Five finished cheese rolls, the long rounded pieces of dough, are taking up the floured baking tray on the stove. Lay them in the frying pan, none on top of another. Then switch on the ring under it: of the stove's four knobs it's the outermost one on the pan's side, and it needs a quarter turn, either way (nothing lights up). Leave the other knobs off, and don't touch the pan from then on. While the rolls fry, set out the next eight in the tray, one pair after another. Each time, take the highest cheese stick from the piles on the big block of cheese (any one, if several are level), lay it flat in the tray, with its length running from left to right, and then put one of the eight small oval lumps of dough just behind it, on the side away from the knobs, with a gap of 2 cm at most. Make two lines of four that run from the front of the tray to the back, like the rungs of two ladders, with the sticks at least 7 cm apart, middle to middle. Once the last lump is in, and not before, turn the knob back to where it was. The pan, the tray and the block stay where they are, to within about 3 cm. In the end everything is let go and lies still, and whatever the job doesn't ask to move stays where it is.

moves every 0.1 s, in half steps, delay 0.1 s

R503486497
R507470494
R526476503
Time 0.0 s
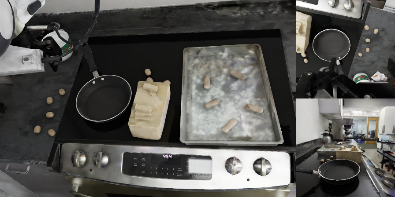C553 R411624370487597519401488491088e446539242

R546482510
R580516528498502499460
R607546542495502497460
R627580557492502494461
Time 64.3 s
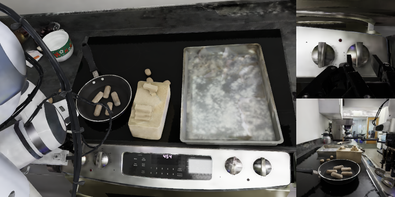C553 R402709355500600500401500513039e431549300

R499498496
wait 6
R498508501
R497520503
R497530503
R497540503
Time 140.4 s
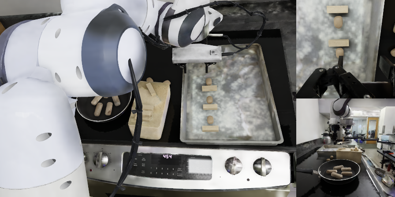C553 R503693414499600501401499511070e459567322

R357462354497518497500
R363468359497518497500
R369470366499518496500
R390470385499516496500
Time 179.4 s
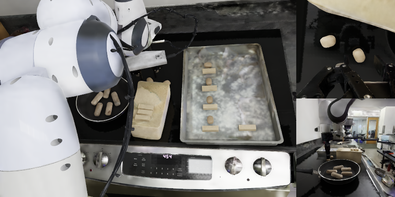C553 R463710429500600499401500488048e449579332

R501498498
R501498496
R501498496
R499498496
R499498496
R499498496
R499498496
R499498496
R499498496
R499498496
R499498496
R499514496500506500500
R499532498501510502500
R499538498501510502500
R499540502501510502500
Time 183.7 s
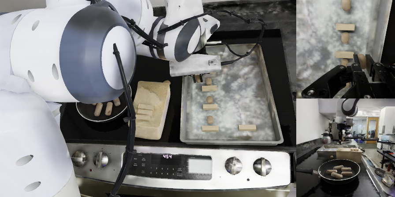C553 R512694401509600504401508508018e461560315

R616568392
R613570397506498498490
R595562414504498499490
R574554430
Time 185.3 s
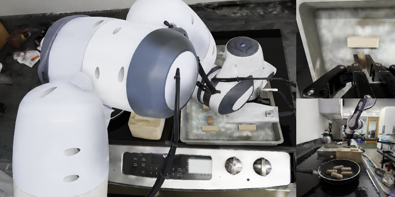C553 R542714379512599506401511513017e477568318

R491498496502492501490
R491498496502492501490
R492498494502494501490
R492498492
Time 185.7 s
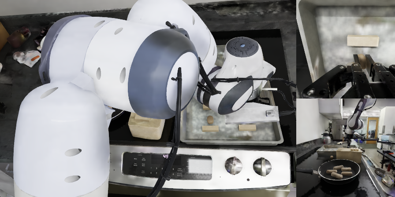C553 R542714379512599507401511510017e478568317

R494496491
R494494493
R495492497
R496492499
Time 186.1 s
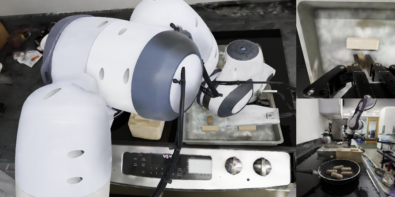C553 R541715379512599507401511509017e478568317

R496492499
R498496499
hold
hold
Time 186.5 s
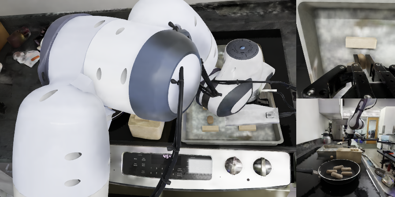C553 R541713378511599508401511509017e478567316

hold
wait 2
R501502502498500501514
R501500502498500501513
R498486501498500501513
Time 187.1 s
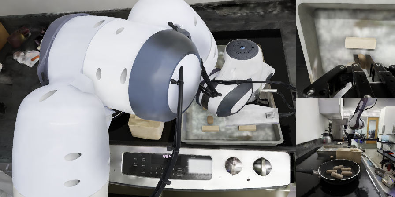C553 R541713378511599508401511510024e478567316

R496470499498500501506
R465448501499502502540
R432432502497504503540
R385422504495506505540
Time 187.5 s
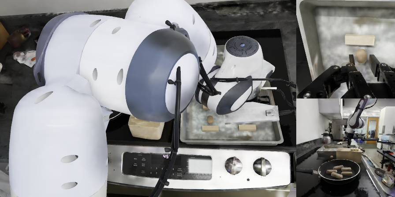C553 R539709380511599508401510509041e475564314

R350420505493510506531
R329424505493512506522
R324428500491514506513
R329432496491516506500
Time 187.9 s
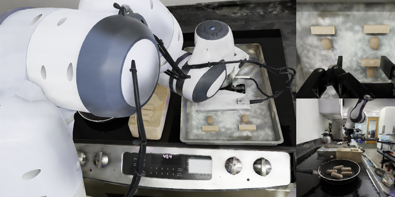C553 R515699384507600507401506512073e464555309

R335432495491518506500
R339434496491518506500
R342434497491518506500
R357446499491516505500
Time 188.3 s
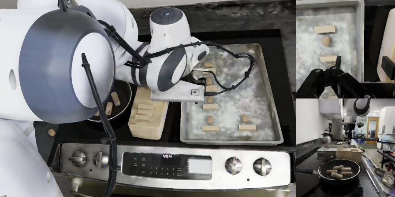C553 R488690386501600504402501519073e455549302

R371456499492514502500
R402474497494512500500
R424490496493510498500
R451508497495508497500
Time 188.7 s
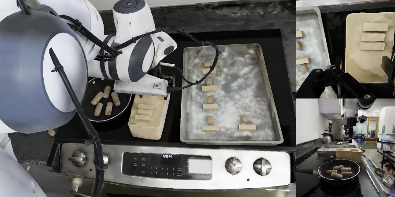C553 R470685388499600502403498522073e450546298

R467522501495506497500
R486534502495506497500
R496544507497506495500
R503544510497506497500
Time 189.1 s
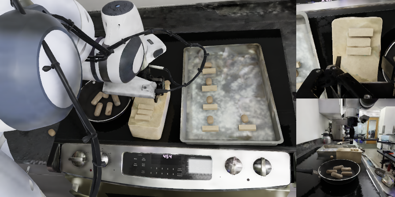C553 R464687387498600500403498523073e449546298

R504538514499506496500
R501524512501506496500
R501512510501506496500
R501506510501506498500
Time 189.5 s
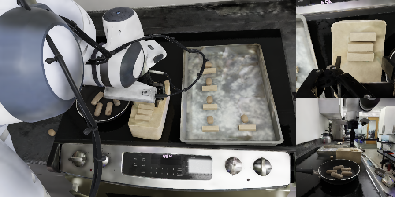C553 R464691386499600499403499523073e448547301

R501504510501506498500
R501504510501506498500
R501504510501506498500
R501504510501506498500
R501504510501506498500
R501504510
R500504508
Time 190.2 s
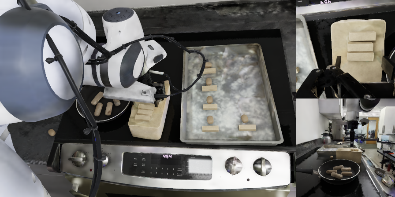C553 R464691386499600499403499525073e448548301

R500506506
R502506506
R503504505
R503502505
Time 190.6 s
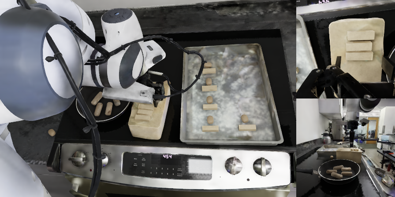C553 R464692387499600500403499526073e448548301

R505500503
R504498501
hold
R503498497
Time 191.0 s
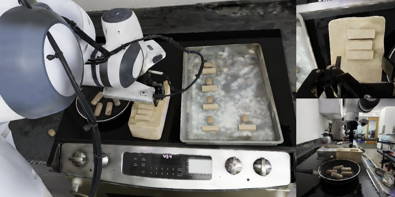C553 R464692387500600500403500526073e448548302

R503498497
hold
hold
hold
hold
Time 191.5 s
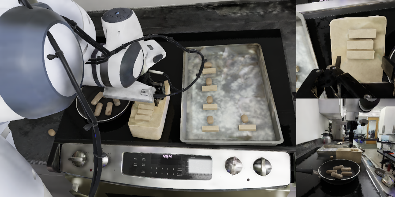C553 R465692387500600500403500526073e448548302

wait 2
R499512498
R499526496500502500500
R499532498
R500534500
R499526502
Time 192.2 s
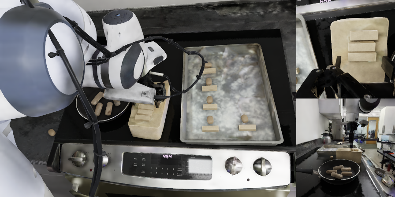C553 R465694386500600499403501526073e448549303

R495518505
R493510506
R494506508
R494504508
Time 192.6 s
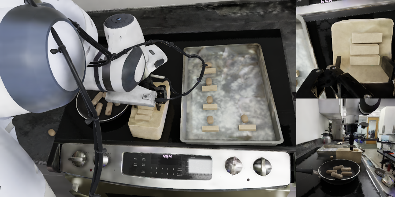C553 R465696386501600498403501526073e447550305

R494504508
R493506506503502503460
R495506503501502502460
R498504501501500502460
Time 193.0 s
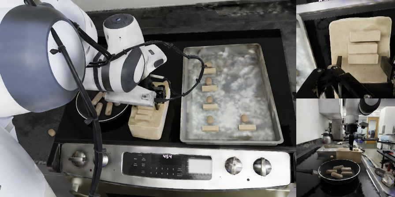C553 R464696387500600499404500527060e447550305

R500502500500500500460
R502498501500500500460
R502498501500500500460
R502482499500500500460
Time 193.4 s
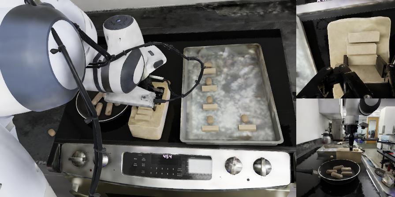C553 R464697387500600499404500527050e447550305

R504464499
R527450499
R551436497499498498490
R600448494497494495490
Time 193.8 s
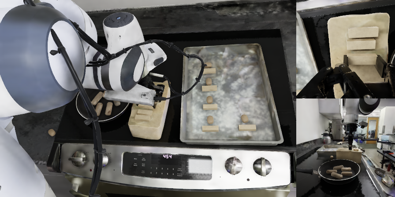C553 R465694389500600501404500528050e448550304

R637464492494488491490
R664494493492484488490
R675516496492482486490
R676538500491482484490
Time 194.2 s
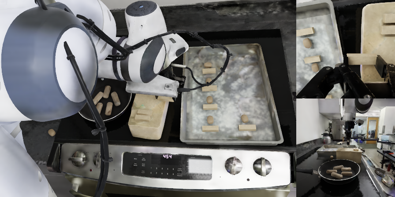C553 R488690389504600502403504525050e453550305

R676552507491480482490
R675558513490480480490
R677560519490480480490
R671560520493480481490
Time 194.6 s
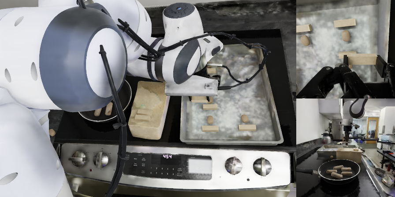C553 R510696389510599500402510520050e459556311

R665558522493482483490
R638552519494484485490
R614546517495486489490
R582542519495488491490
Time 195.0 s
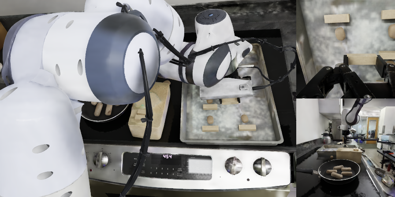C553 R534706390517598498403517514050e467567320

R562538521496488493490
R541534522497490495490
R529530521497490495490
R521522515497492497490
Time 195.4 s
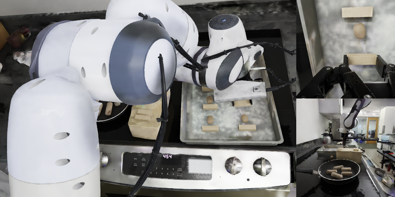C553 R541711391519598498403519512050e471573324

R516516512499492496490
R511506503499494498490
R507500496499494498490
R505496497499494498490
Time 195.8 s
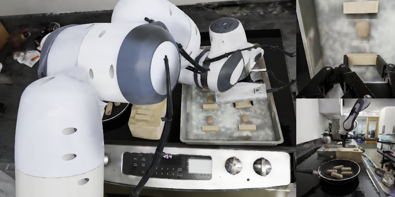C553 R542714392520598498403520512050e472576326

R505492497499494498490
R503494497498494499490
R503494497498494499490
R503494497498494499490
R503494497498494499490
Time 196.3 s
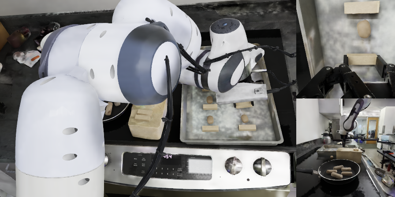C553 R542714392520598498403520511050e472576326

R503494497498494499490
R503494497
R501494498
R501494498
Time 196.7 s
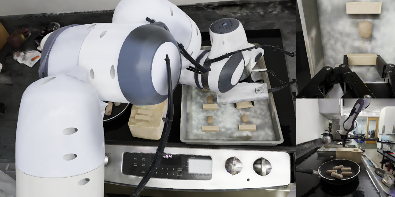C553 R543714392520598497403521509050e472576325

R499494498
R499494498
R499494498
R498496499
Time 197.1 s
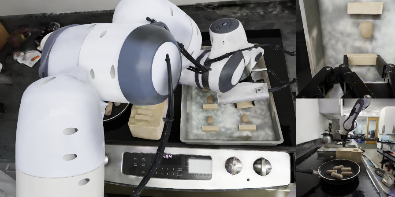C553 R543714392521598498403521509050e472576325

R498496499
R497498497
R497500497
R497500495
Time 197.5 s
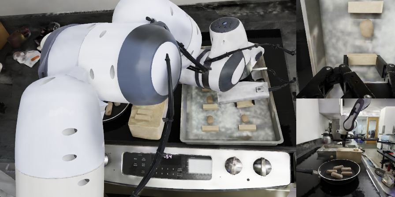C553 R543714392521598498403521509050e472575325

R497500495
R497500495
R497500497
R497500497
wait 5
R498500501500500500514
R500500500500500500513
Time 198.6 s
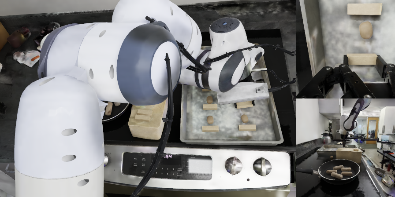C553 R543714392520598497403521509050e472575325

R494484502500500500513
R490468503500500500508
R461452517501500502489
R434442530499500502489
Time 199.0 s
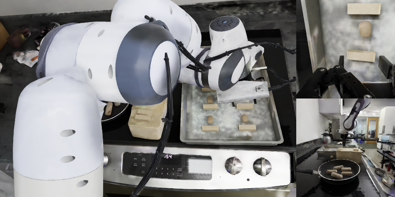C553 R542711393520598498402520508061e470573324

R396444551498502507491
R366448565498504507500
R352456575497508511500
R348464582497508511500
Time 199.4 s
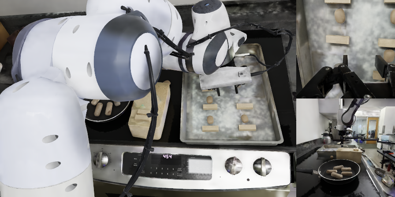C553 R524702401515599496401516506052e464569323

R352468588495510514500
R355470593496510516500
R360476594496510516500
R364482595498512515500
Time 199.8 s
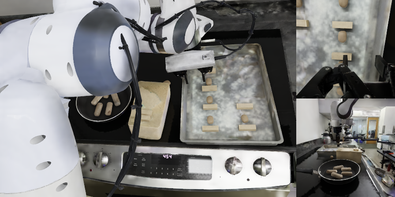C553 R500696412508599493401509506052e457567323

R386498585499512513500
R406516575499510511500
R433538559498510509500
R449552551500510506500
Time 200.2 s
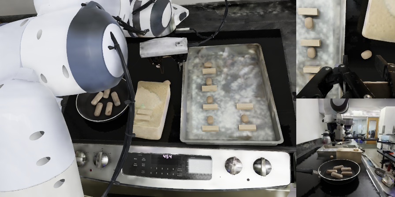C553 R484693419503600492400504507052e454569324

R472576541500510506500
R484594533500510506500
R494594533501510504500
R499586533503508503500
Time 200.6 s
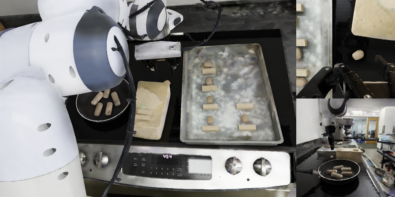C553 R480701421501599489400502508052e453574328

R502568537505508503500
R499552535507508504500
R498534532507508504500
R494522524507508504500
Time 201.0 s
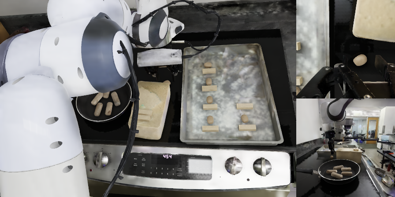C553 R480707421501599488400502508052e453578331

R494516524507506502500
R494516524507506502500
R496516524507506502500
R496516524507506502500
R496516524507506502500
R497516519505506503500
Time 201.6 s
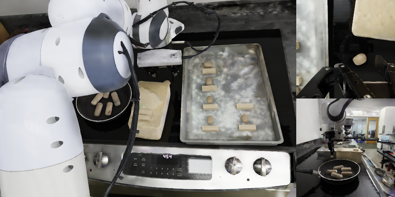C553 R479708422500599489400501509052e454579331

R500516515502506501500
R501512512
R502508508
R499502504
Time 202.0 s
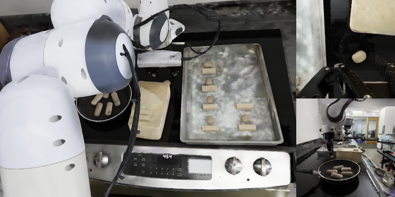C553 R479710424499600491401500511052e454580332

hold
hold
R499496498
R501498496
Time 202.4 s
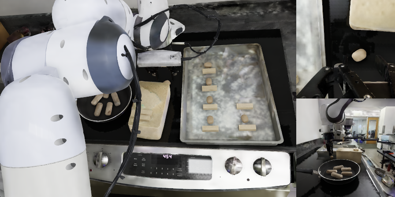C553 R479710424499600491401500512052e454581333

R501498496
R501498496
R499498496
R499498496
R499498496
R499498496
R499498496
R499498496
R499498496
R499498496
R499498496
R498514494500496500500
R500530494500494500500
R500536494500494500500
R501538498500494500500
R504530501502494499500
R506520507504494499500
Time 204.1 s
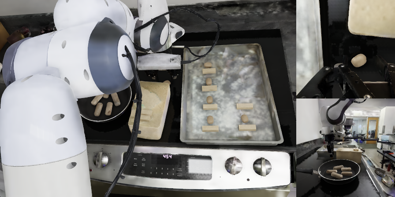C553 R478713423499599489401500511052e454582333

R507514511504494499500
R505510511506494500500
R505510511506494500500
R507510511504494501500
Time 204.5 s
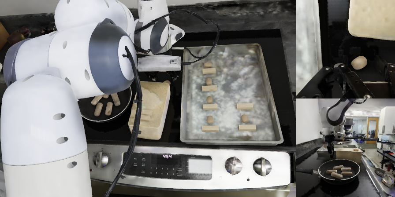C553 R478714422499599489401500511052e454583333

R506510507504496499460
R503508505502498499460
R501504504502498499460
R499500502500498500460
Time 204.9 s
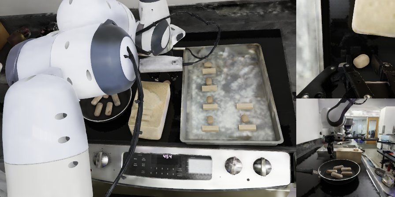C553 R479716423499600491400500509035e454584334

R499498502500500500469
R501496502500500500479
R501480502500500500479
R501462502500500500479
R502424506
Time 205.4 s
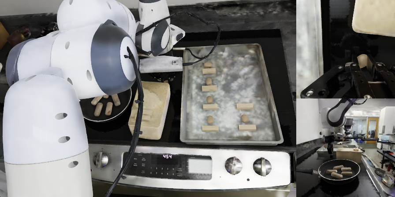C553 R479715424499600491400500509021e454583333

R501386504
R523376492497500497490
R545380475495500495490
R590416449492500494490
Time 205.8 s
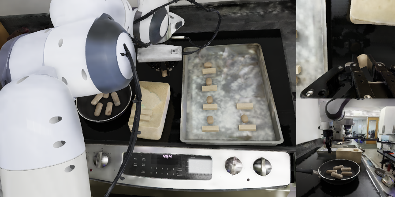C553 R481701427499600494400500509021e455578330

R623454427492500492490
R650494410492500492490
R660518401491498490490
R660534403493498489490
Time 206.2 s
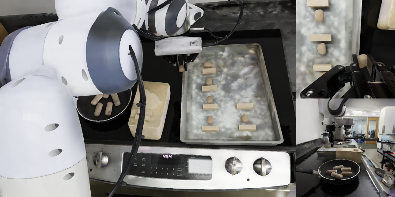C553 R502697419502600492400503509021e460574327

R656540408497498488490
R647544417497498490490
R645548424497496490490
R624544436497496490490
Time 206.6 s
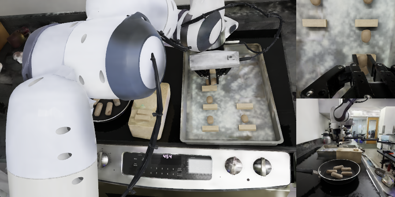C553 R525704406505599491401506509021e468575326

R606538447497498490490
R579530464496498493490
R560522478497498495490
R542520493497496495490
